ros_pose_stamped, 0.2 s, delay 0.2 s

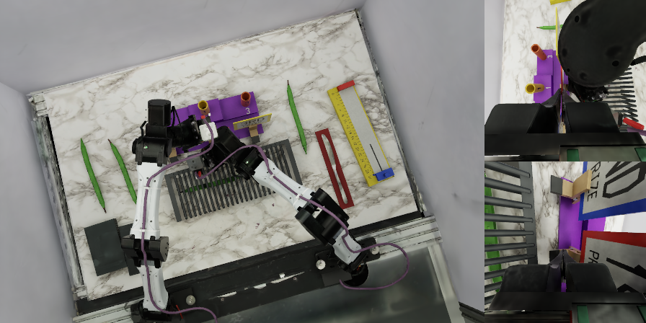R 452 27 52, 34 63 -70, 88 5 48, 0. L 470 23 173, 3 -81 -59, -100 1 -7, 3. Camera 236 -21 1342, 11 -3 -99, -27 -96 0
right_pose: {position: {x: 0.4521, y: 0.0265, z: 0.0524}, orientation: {x: -0.571, y: -0.723, z: -0.384, w: 0.065}}
right_gripper: {position: 0.0000}
left_pose: {position: {x: 0.4699, y: 0.0229, z: 0.1731}, orientation: {x: 0.616, y: -0.645, z: 0.340, w: 0.299}}
left_gripper: {position: 0.0026}

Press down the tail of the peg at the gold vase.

right_pose: {position: {x: 0.4364, y: 0.0134, z: 0.0297}, orientation: {x: -0.578, y: -0.732, z: -0.349, w: 0.084}}
left_pose: {position: {x: 0.4701, y: 0.0230, z: 0.1770}, orientation: {x: 0.610, y: -0.651, z: 0.343, w: 0.294}}
left_gripper: {position: 0.0004}
